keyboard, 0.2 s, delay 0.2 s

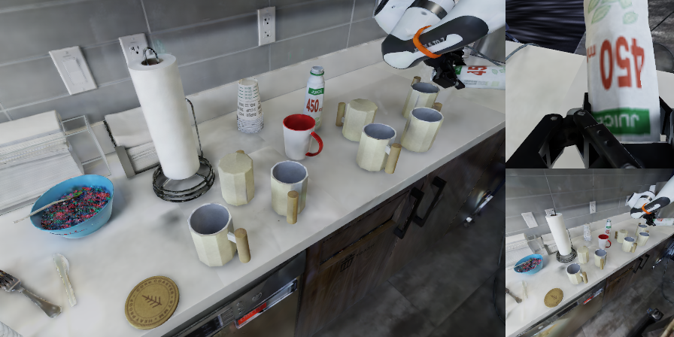R 602 370 810, 80 60 -6, -43 50 -76, 57. Camera 521, -3 65 76, 100 5 0

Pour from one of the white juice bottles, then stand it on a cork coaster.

> x40
